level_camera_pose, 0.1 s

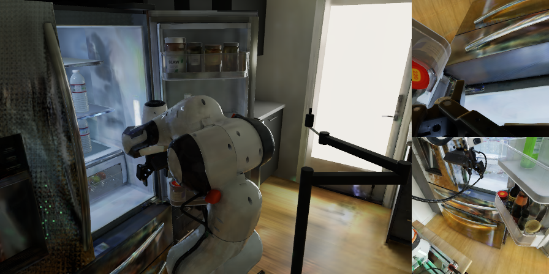R -199 557 1026, -10 96 25, -77 9 -64, 88. Camera 789, 0 34 94, 100 0 0
R450639506490596525423509436088

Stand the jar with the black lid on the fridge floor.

R460645519485590541410505457088
